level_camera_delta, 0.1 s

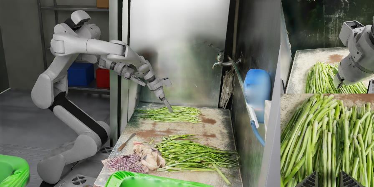R 199 792 1871, 52 86 4, 8 0 -100, 29. L 46 635 1976, 89 34 -31, -33 2 -94, 118. Camera 840, 0 34 94, 100 0 0

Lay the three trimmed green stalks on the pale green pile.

R500500500500500500502
